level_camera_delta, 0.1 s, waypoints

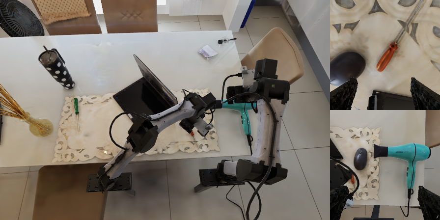R 313 682 415, -2 89 45, 100 0 6, 94. L 143 914 384, 6 100 5, -67 8 -74, 74. Camera 996, 1 89 45, 100 -1 0

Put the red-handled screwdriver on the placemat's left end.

R500500500 L499505501503545514495
